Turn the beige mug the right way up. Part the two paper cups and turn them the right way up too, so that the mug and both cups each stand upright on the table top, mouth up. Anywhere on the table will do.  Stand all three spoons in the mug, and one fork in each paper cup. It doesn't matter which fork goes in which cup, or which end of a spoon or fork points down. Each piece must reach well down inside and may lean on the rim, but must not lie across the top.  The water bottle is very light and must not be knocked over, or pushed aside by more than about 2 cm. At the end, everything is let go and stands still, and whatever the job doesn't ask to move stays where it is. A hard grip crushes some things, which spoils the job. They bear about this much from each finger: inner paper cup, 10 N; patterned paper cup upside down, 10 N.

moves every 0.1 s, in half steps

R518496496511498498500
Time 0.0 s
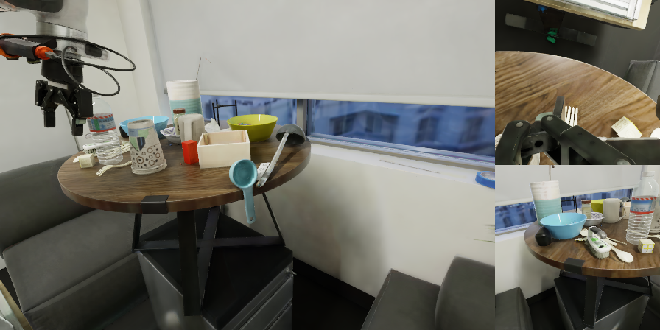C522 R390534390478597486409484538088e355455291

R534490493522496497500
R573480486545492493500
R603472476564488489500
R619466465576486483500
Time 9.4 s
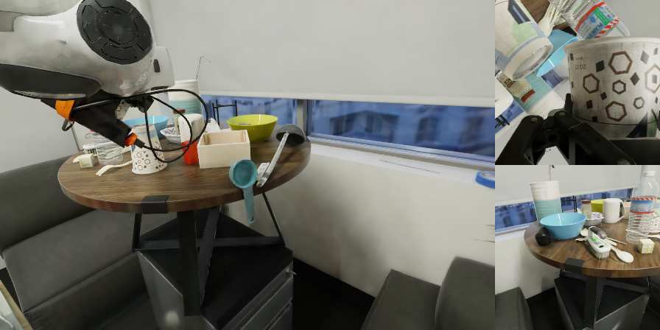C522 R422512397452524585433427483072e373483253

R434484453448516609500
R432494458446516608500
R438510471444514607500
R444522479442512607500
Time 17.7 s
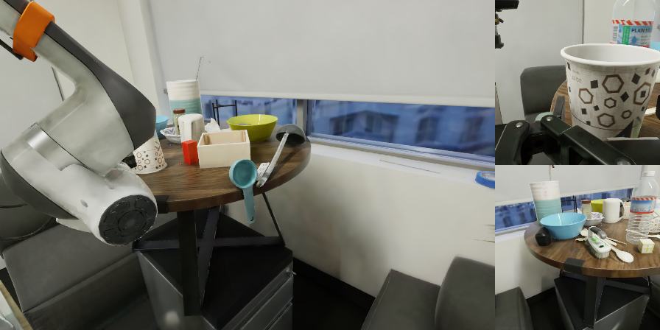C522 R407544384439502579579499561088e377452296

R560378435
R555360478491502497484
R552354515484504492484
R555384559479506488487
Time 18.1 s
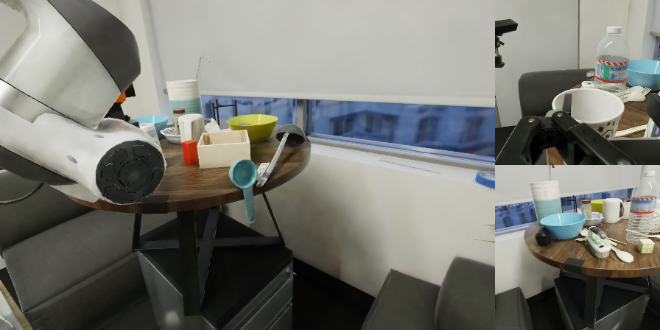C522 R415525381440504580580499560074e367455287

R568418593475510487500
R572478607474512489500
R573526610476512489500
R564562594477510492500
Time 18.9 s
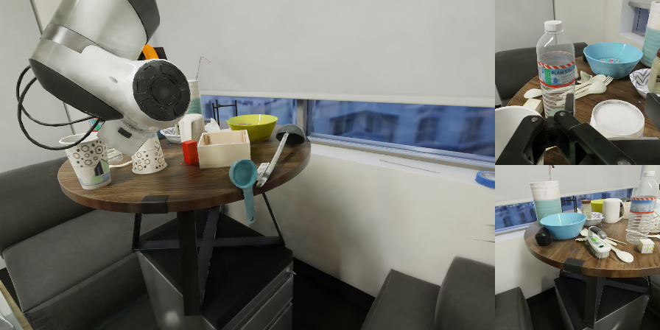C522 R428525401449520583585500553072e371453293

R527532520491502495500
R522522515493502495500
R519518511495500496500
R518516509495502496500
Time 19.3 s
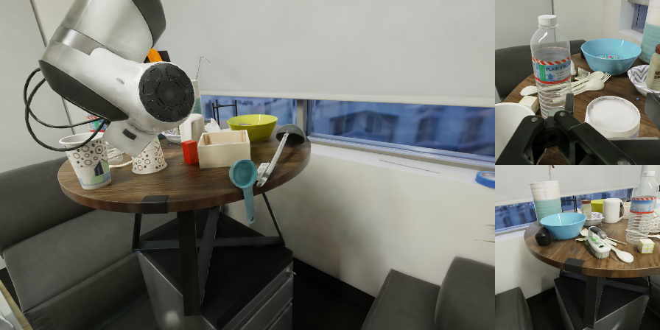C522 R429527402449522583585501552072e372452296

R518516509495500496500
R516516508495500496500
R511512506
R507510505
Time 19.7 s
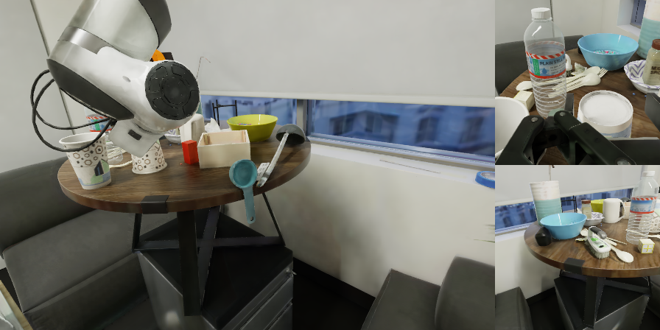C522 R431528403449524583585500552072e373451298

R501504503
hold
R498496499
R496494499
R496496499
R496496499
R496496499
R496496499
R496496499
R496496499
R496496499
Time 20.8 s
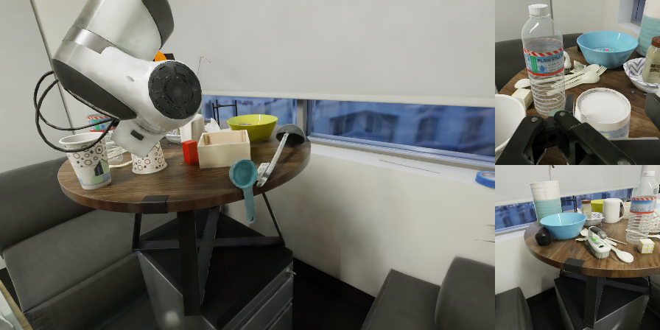C522 R431529404449525583585500552072e374451300

R496498499
hold
hold
hold
hold
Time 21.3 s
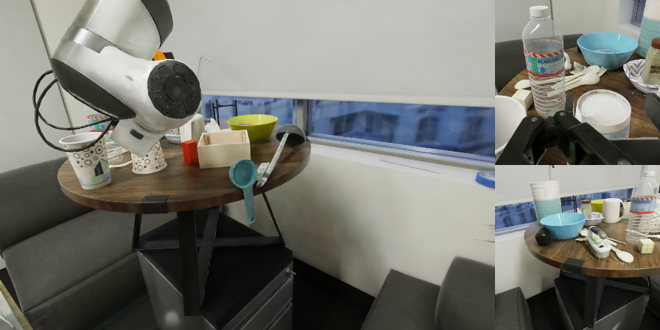C522 R431529404449524583585500552072e374451299

hold
hold
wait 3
R491518514
R481536529
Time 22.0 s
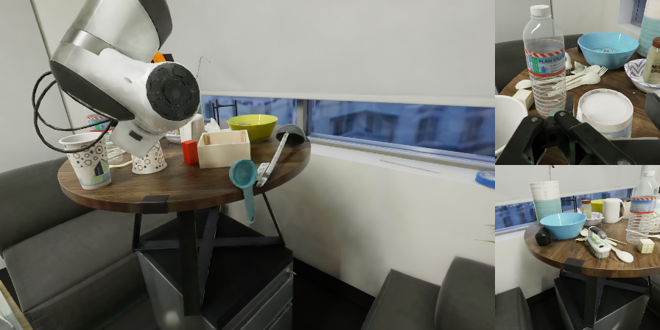C522 R430529404449524583585500552072e374451299

R475560540
R475578544
R486586531
R498588518
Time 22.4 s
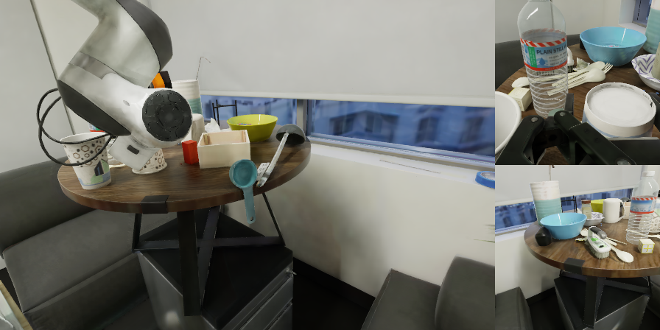C522 R426537409449523583585501552072e377451303

R507576509
R511562504
R511544504
R509532503
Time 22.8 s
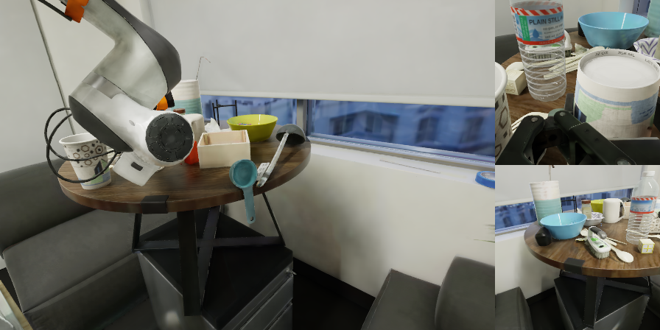C522 R426546410450525583586501551072e380450309

R508524503
R508520503
R506518502
R506518502
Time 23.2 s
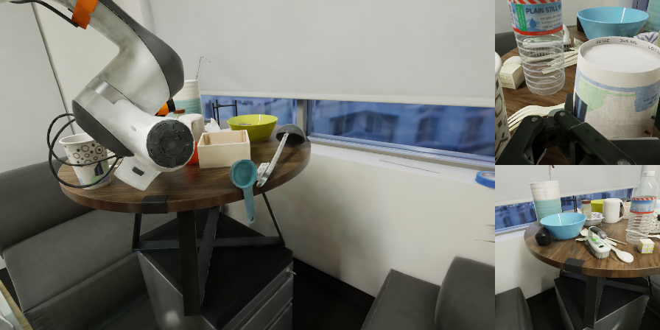C522 R426548410451525583586501551072e382450312

R506518502
R506520502
R506520502
R506518502
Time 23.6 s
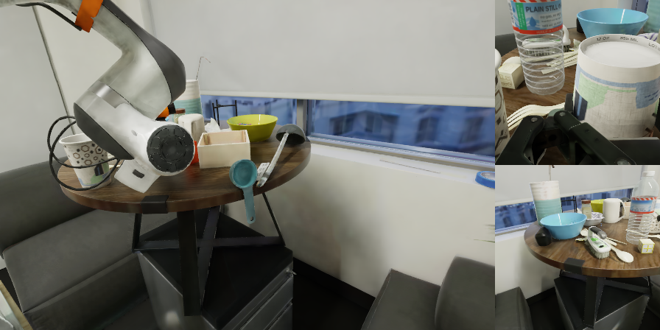C522 R426549410451524584586500551072e382450313

R506518502
R506518502
R506518502
R506518502
R506518502
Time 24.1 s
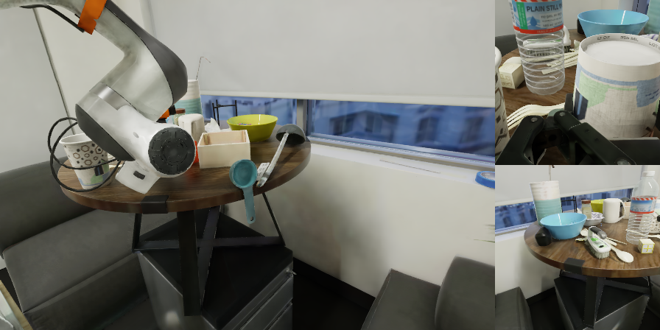C522 R426549410450523583586500551072e383450314

R506518502
R506516500
R504516499
R505516498
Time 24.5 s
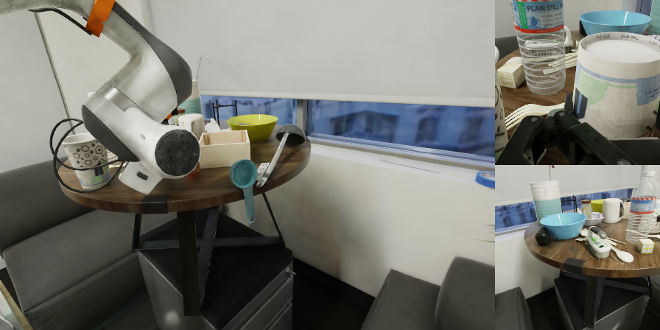C522 R426549410448522583585500553072e384450316

R505514498
R505514498
R505514498
R505492498
R505470498
R510446495504502482500
R512424491512502466500
R514422484527500438500
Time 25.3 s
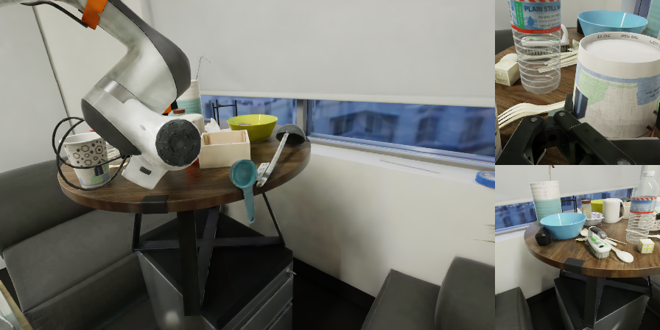C522 R428547411449525583585495553072e383450315

R515430476542498415500
R514442467549498401500
R509456463553498396500
R507462464554498394500
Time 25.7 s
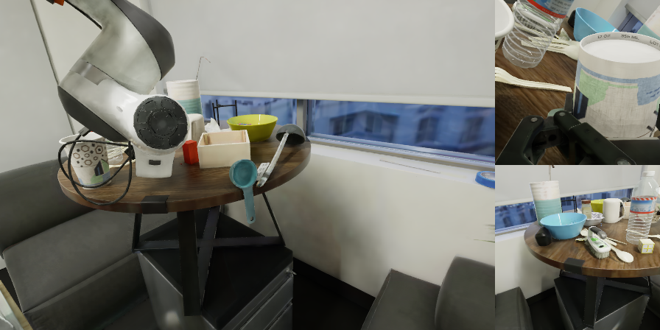C522 R433541409460527588566442548072e377451302

R506464466554498392500
R510464467554498392500
R512462468554500392500
R516464468551500389500
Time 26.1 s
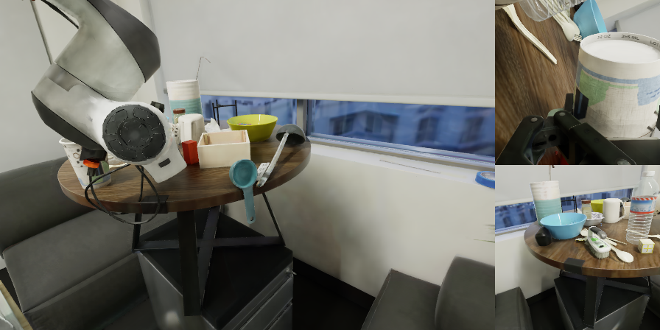C522 R437539405471523593522407530072e373453293

R519466466547502387500e457532418
R521468465542504385500e457534420
R524472464537506386500
R526474463534508385500
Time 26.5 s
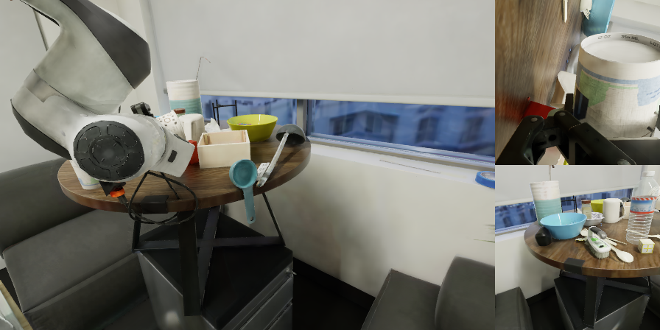C522 R442538401482519596466407512072e371455288

R527474461530508383500
R527474461531510381500
R528476459531510381500
R534482455527510386500
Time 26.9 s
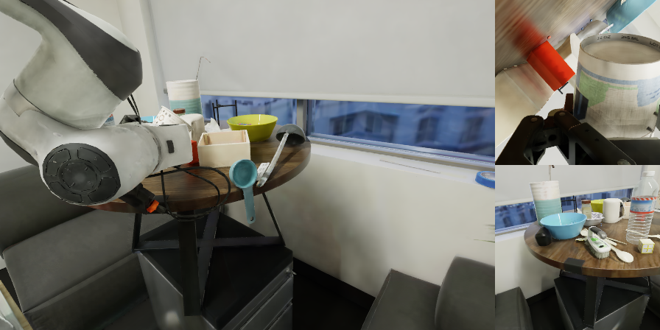C522 R448538395494514599420441503072e370458282

R541490453523510391500
R544498454518510404500
R546502457515510418500
R540500466512508438500
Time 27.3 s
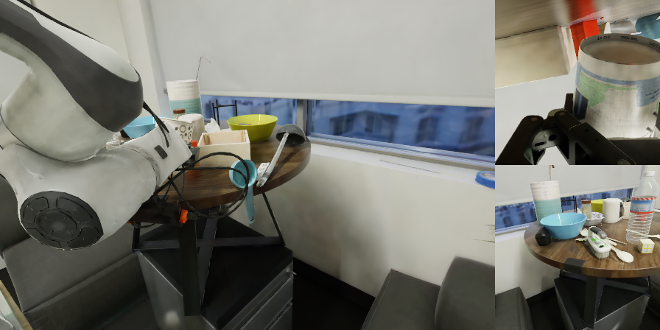C522 R455541387503508600402483505072e371460278

R535494474509506452500e516514478
R521488489507504470500e508510484
R510484497506502483500
R501482503507500492500
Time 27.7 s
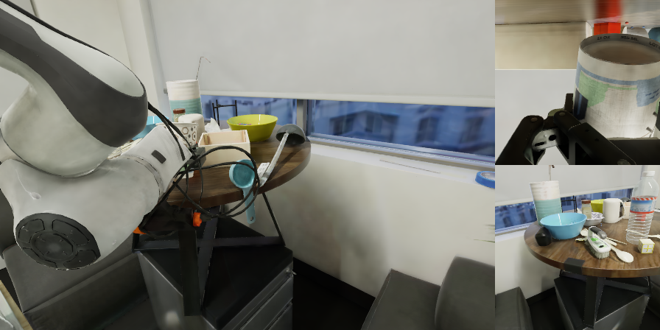C522 R459542385507506600400498507072e373461277

R499482504507498494500
R499482504506498496500
R499482502507500498500
R499484502
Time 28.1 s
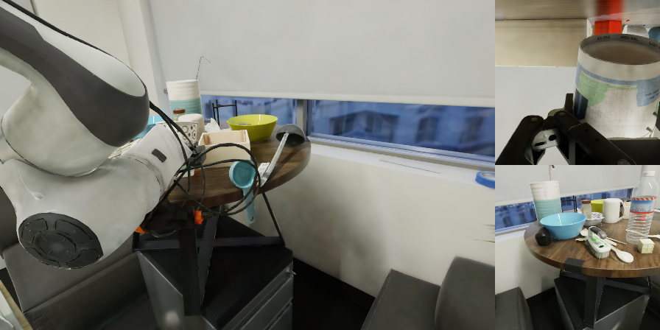C522 R459541385506506600400500506072e374461277

R500488500
R498490499
R498492499
R497492501
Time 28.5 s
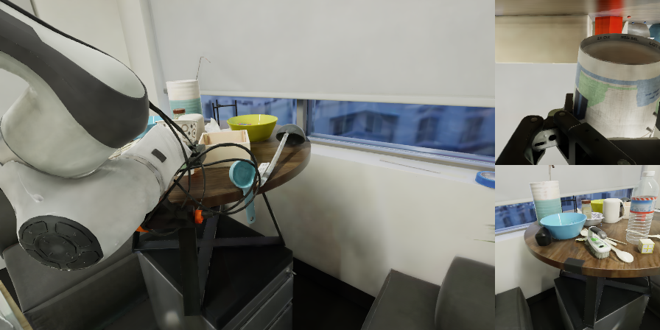C522 R459540385507504600400500507072e374461276

R497496501
hold
hold
R497504501
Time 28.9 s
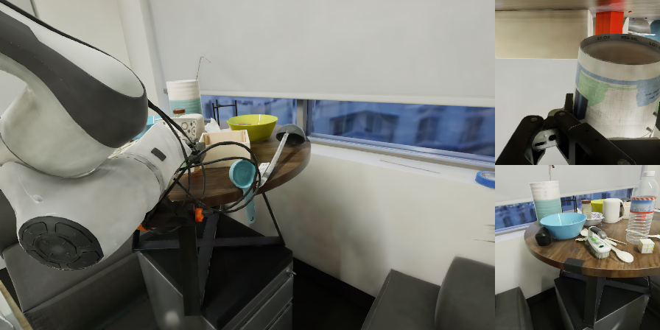C522 R459539385507503600400500507072e374462275

R497504501
R497504501
R498518499
R498530499
R501540498
R501548498
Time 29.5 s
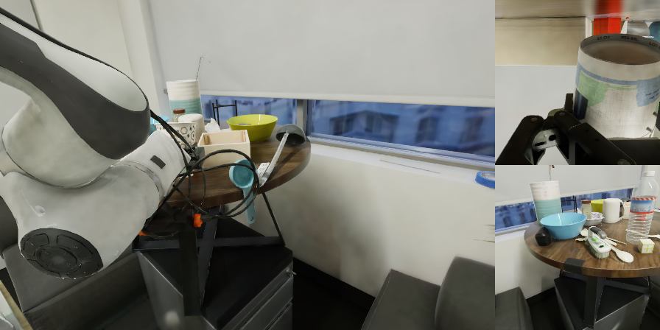C522 R458542385507502600400499507072e375462275

R502544490
R502540482
R503530475
R502524471
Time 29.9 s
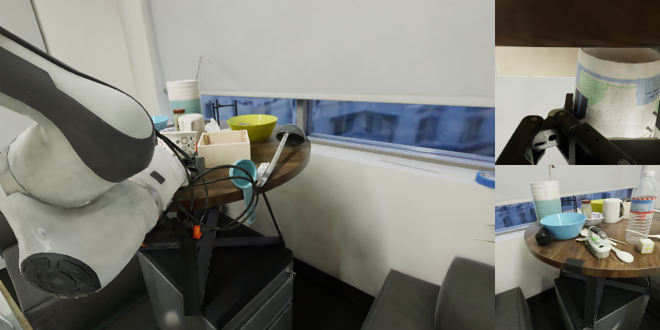C522 R458546383508500600400498508072e378463274

R501522475492496497516
R499522480492496497516e503494510
R498518487492494497513e504492512
R500514489492496497500
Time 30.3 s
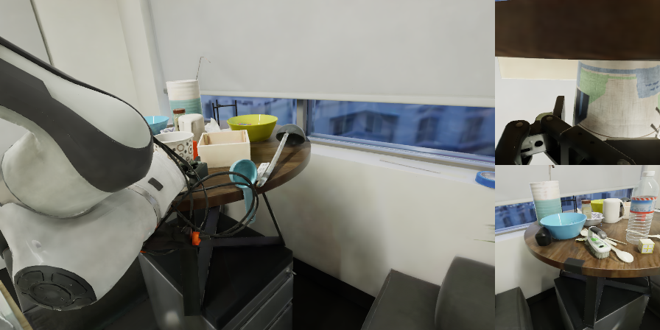C522 R458547381508501600400498508088e378463274

R501510492492496497500
R502508494494496498500
R502508494494496498500
R504506495
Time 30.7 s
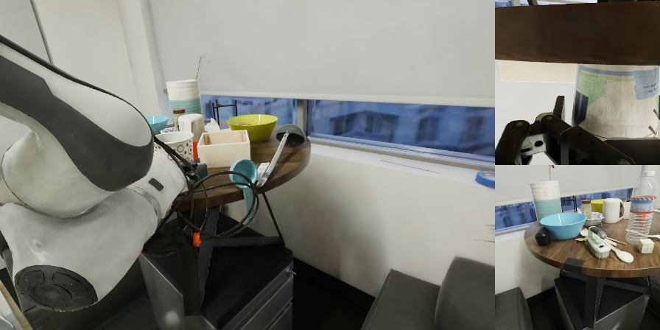C522 R458548381507502600400499507088e378463274

R504502495
hold
hold
hold
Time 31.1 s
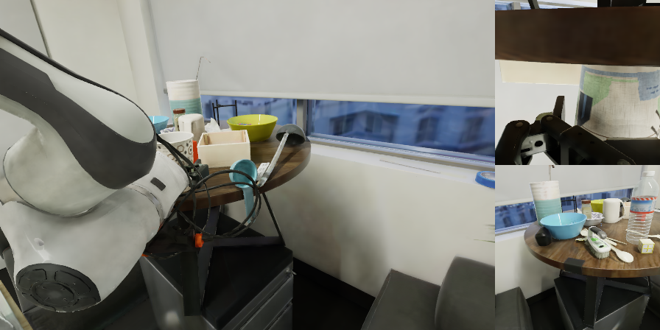C522 R458549380506504600400501506088e379462276

hold
hold
hold
hold
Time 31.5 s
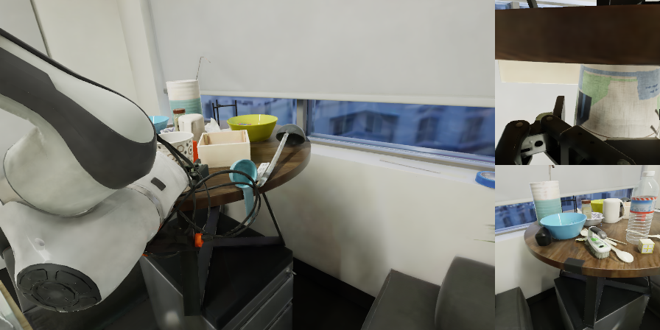C522 R458549380506504600400500506088e379462276

hold
R497492480
R496486458
R493460425
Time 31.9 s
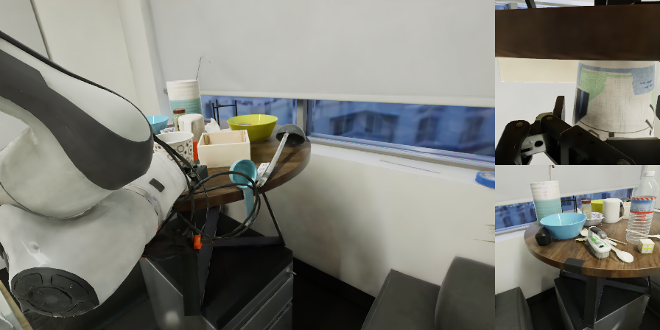C522 R458548378505504600400499505088e376462276

R491436401
R492392410501504498460
R494354430501504498460
R493344489492504497460
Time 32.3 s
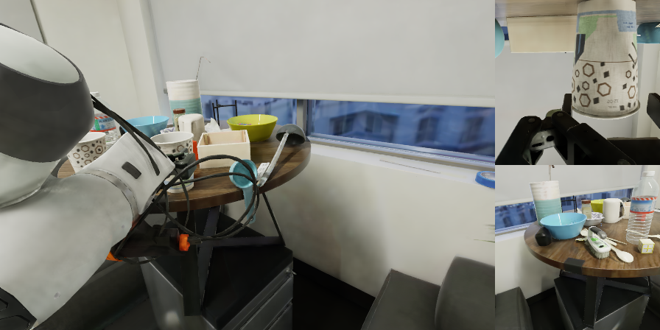C522 R457535365505506600400498505070e360461276

R489346536484502496469
R485396599471500498479
R485446639458502498488
R486486667451502499500
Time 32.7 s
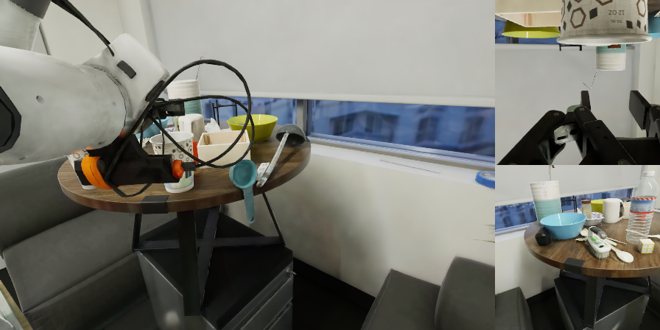C522 R455519378503520598400500503044e348462279

R486508678447504500500
R487528676442504500500
R497540671436504500500
R506554658432504501500
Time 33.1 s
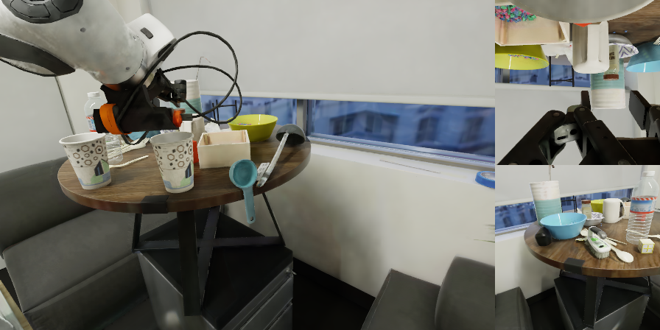C522 R450521403501548588400500502044e352457288

R514568648428502499500
R520572626432502499500
R524572609441502500500
R528558581454504498500
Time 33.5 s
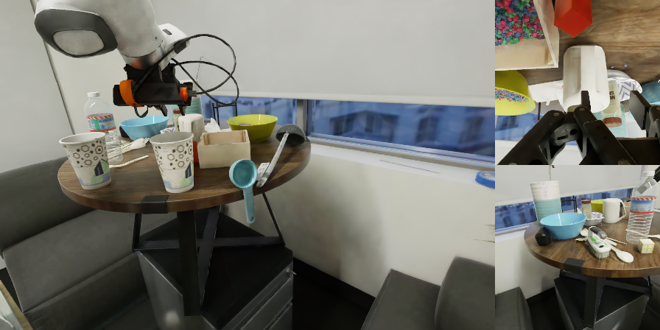C522 R448530421499575566400499500044e360450305

R532544558467504498500
R530524534482506498500
R525510518492504497500
R519500507
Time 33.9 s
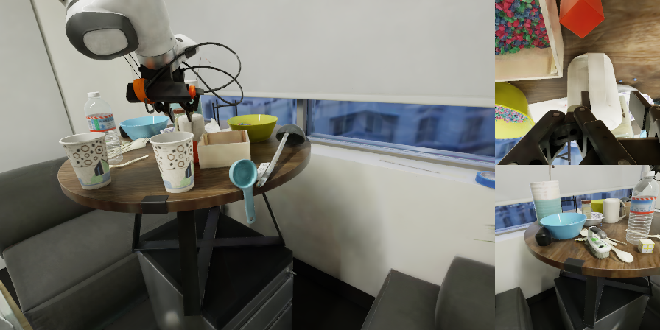C522 R450535427499582557400498501044e366448314

R514496503
R510494502
R508496503
R508496503
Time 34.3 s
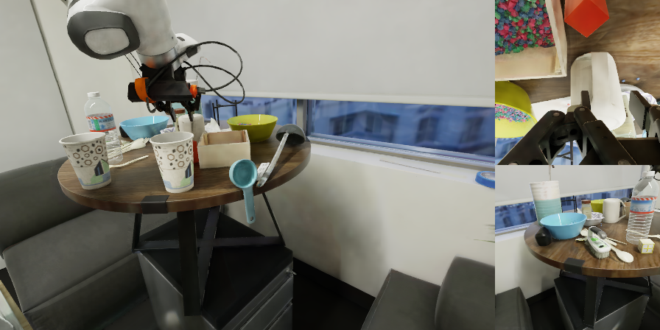C522 R451535427500582557400499501044e366448315

R505498504
R504500501
R504500501
hold
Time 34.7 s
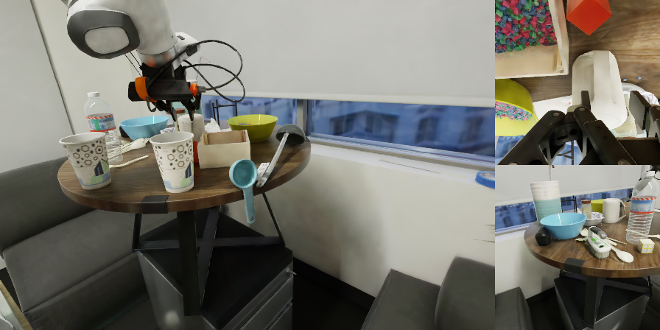C522 R451534427501582558400500501044e366448315

hold
hold
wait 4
R498516506
R497532509
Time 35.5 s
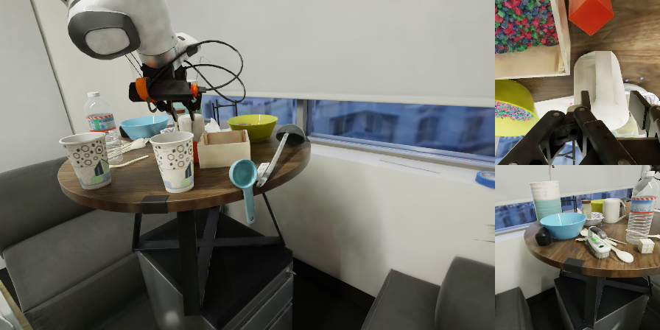C522 R452535427501582557400500502044e366448315

R496554516
R494572521500498500500
R493574525
R493568525
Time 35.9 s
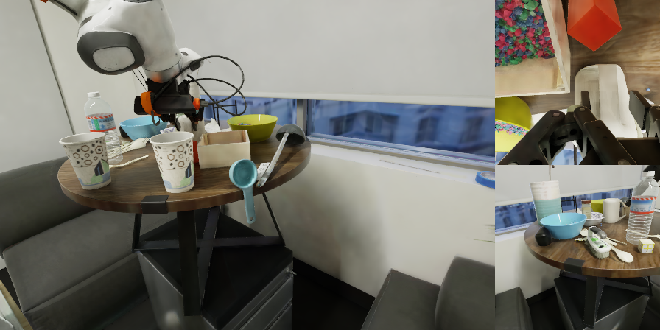C522 R452544430501583556400500503044e370448320

R494552523
R493538519
R495522513503496499460
R495510509503496499460
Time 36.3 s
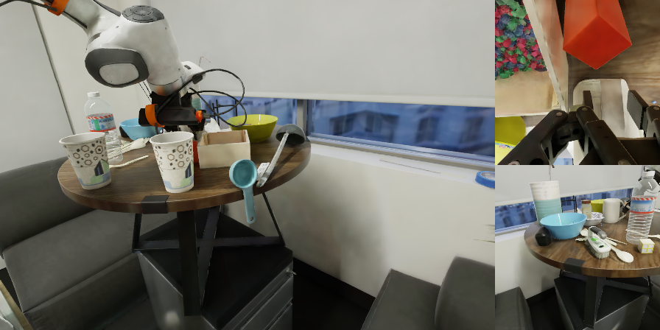C522 R452550432501583556400499503040e373448324

R496502505504496499460
R496498505504496499470
R498496506505496498479
R498496506503496497479
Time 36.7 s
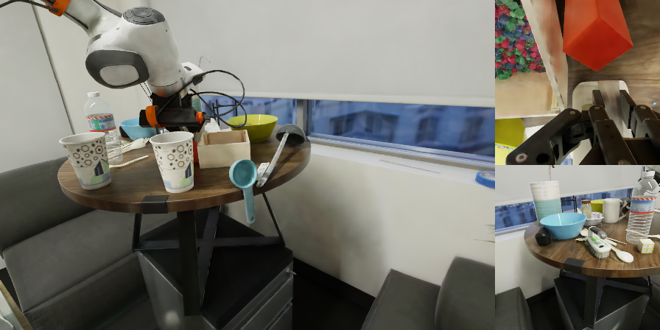C522 R452551433501583556400499502022e373448324

R497498503503496499479
R497498503
hold
hold
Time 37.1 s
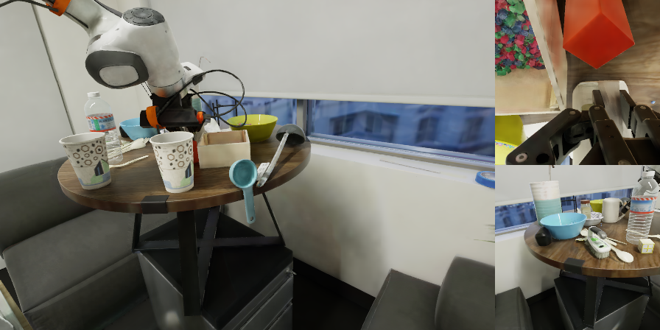C522 R451550433501582557400500501022e374448324

hold
hold
R504482489
R509464480
R503420486494500500490
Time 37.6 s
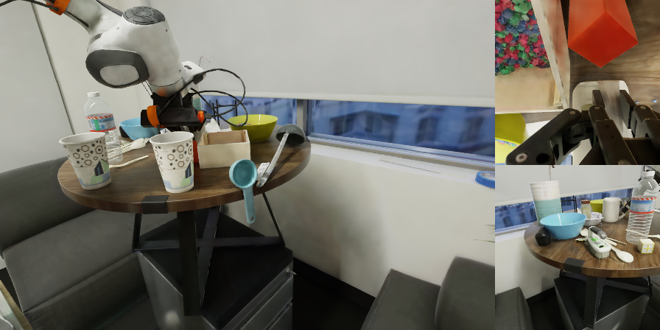C522 R452549433501582557400501501022e373448323

R491380495487500502490
R474350514473502503490
R459338525463504503490
R447364517444504503490
